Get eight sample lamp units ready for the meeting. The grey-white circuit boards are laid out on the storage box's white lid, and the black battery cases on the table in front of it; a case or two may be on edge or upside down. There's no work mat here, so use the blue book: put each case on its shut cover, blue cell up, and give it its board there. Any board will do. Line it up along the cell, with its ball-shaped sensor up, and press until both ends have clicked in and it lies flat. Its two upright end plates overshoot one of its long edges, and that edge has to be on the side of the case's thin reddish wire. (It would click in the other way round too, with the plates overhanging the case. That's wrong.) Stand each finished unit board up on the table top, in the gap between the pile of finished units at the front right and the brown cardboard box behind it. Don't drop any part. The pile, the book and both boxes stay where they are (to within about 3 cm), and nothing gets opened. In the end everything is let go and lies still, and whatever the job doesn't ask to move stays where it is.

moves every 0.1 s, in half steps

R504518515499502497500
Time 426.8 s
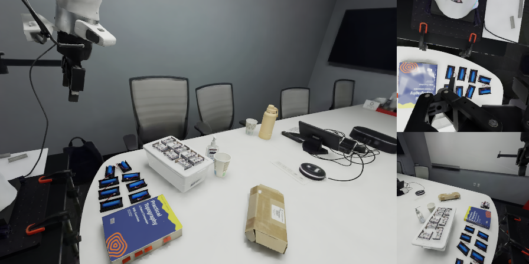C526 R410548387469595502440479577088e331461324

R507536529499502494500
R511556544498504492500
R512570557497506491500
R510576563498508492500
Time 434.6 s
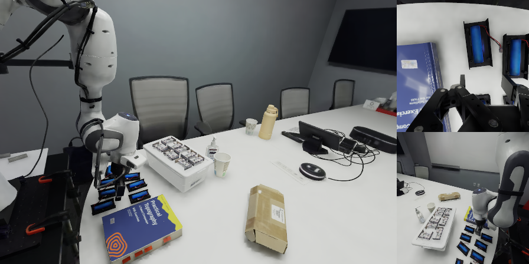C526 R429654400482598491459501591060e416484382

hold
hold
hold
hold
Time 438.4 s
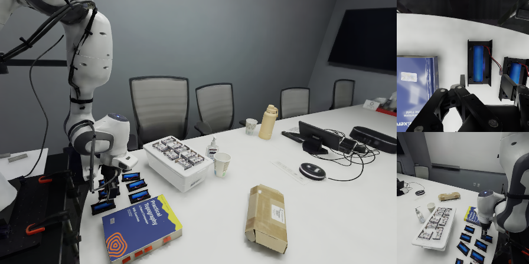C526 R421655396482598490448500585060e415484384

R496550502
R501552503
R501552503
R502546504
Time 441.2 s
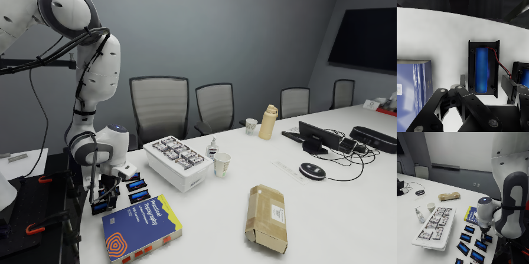C526 R420665396482598490447499585059e419494389

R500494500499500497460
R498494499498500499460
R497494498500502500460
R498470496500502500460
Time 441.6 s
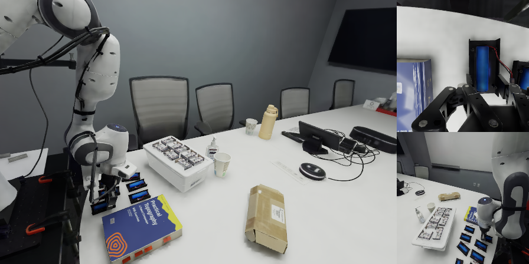C526 R420665396483598489448500585043e419493389

R498446496500502500460
R508420496500502500460
R517404492
R536404486
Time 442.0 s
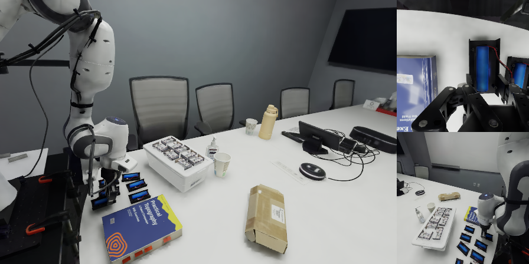C526 R422657396484598490448501586043e415486386

R551410479499504504490
R568428471
R580446468499502504490
R586468469502502504490
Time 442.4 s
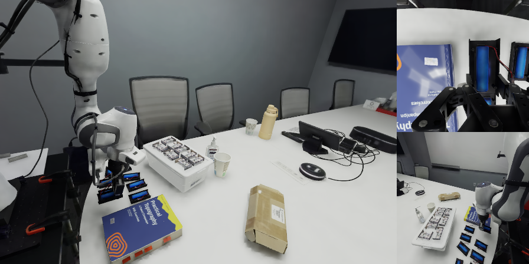C526 R432646393484598490452501588043e412477378

R591484473
R595496475501500506490
R596502476501500506490
R600506479
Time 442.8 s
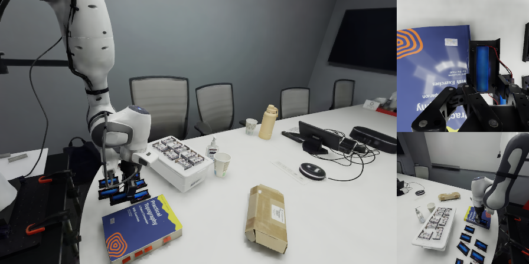C526 R445643389484598491455501589043e414476372

R600510479501500506490
R601518477501500506490
R601524477501502506490
R595530478
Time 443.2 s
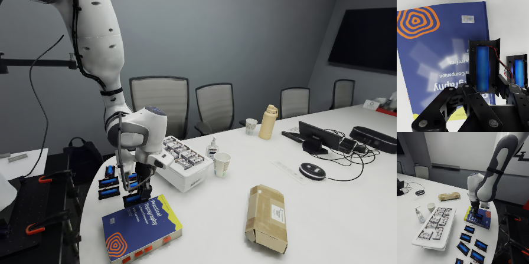C526 R459642386484598491458502591043e417478369

R587534479
R575536483501498506490
R555534487501498506490
R541540489501498506490
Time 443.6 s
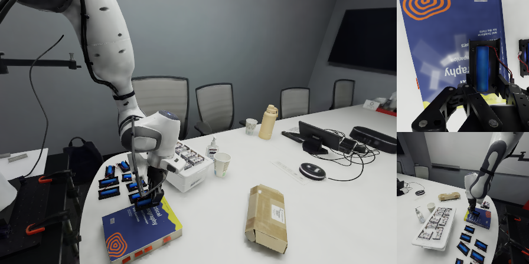C526 R468644384484598491459502591043e421482368

R530542492501498506490
R526542491501496506490
R522542489501496506490
R522540489501496506490
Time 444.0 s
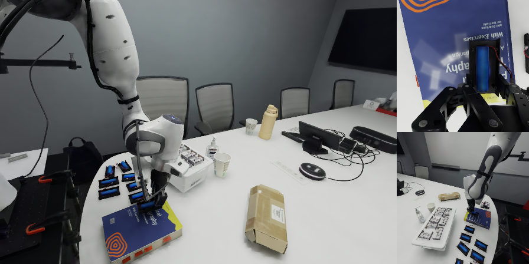C526 R471647384484598491460502592043e423485368

R518532488501496506490
R512532489501496506490
R507532490501496506490
R502534489501496506490
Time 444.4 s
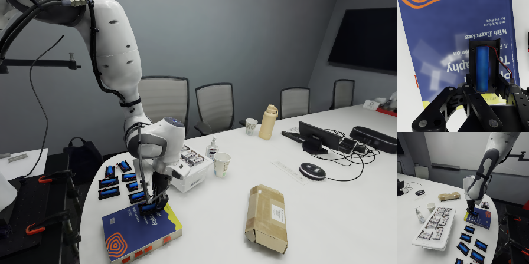C526 R472649384483598491460502592043e425487369

R504530491501496506490
R507526490502494504490
R508522491502494504490
R508518491502496504490
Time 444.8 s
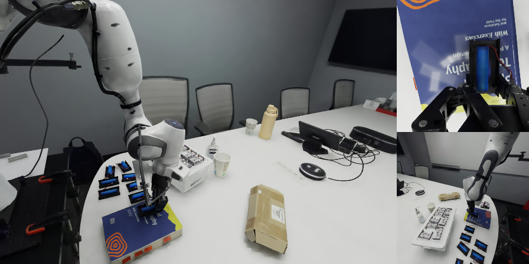C526 R471651384483598491460502592043e426488369

R508518491
R508518491
R507516493
R503514495
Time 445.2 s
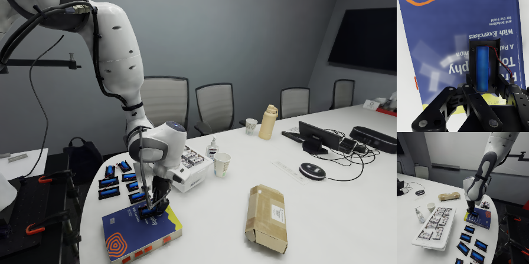C526 R472653382482598491459501591043e427490368

R502508501
R499502504
R498496506
R498496506
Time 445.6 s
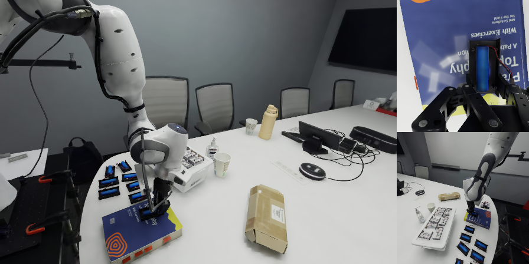C526 R473654382481598491459500591043e427491368

R496496502
R497496501
R498496499
R498496499
R498496499
R498496499
R497496501
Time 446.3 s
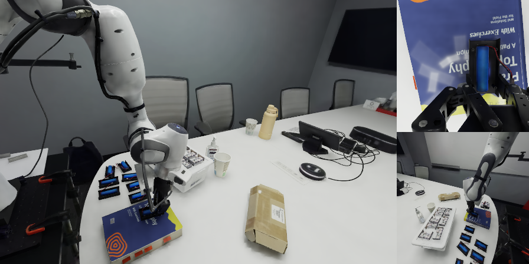C526 R473653383481598491459500591043e427491368

R497496501500500500518
R497496501500500500518
R498496499500500500518
R498496499498500499512
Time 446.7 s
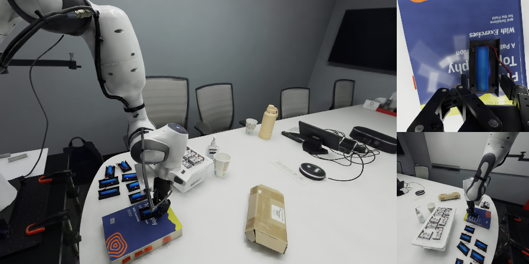C526 R473653383481598492459500591059e427490368

R497472501
R497448501
R498426513501498498500
R499410526
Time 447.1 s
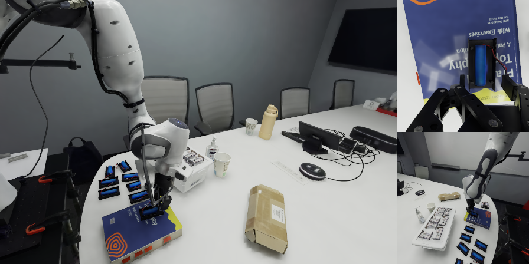C526 R473648384481598492458500591061e425487368

R498412545502494497500
R498418557502492497500
R497432568503490495500
R497442575502490494500
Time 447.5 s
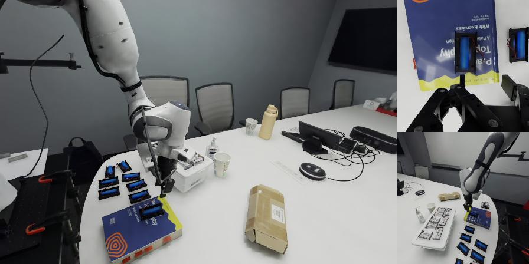C526 R474636392483598493454498589061e419480368

R501452580502492494500
R502458582501492496500
R507462585501494496528
R513464587502494494528
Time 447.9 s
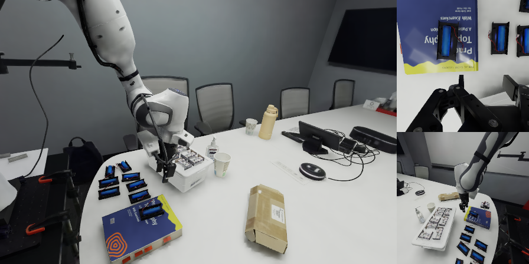C526 R474629404486599494449498586068e415477370

R517464589502494494525
R517464589502494494516
R517464589502494494508
R517464589502494494500
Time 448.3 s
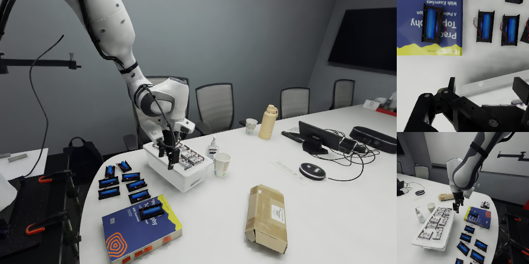C526 R476623417489599496444497583089e413476373

R518466590502494494500
R518466590502494494500
R518466590500494493500
R518468590500494493500
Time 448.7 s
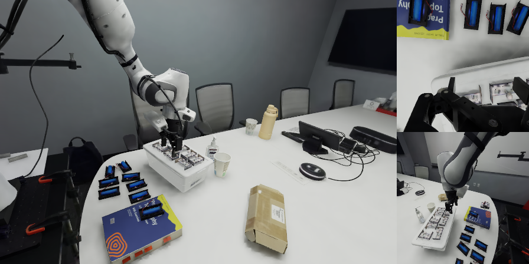C526 R477617430491600497440497580089e411476376

R519468588500494493500
R521470590500492493500
R524474589499492494500
R524476589499492494500
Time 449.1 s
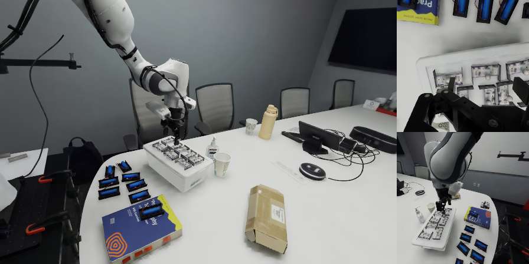C526 R478610443494600499435497576089e409476380

R526480593498492492500
R528486594498492492500
R529490595498492492500
R530494591498494492500
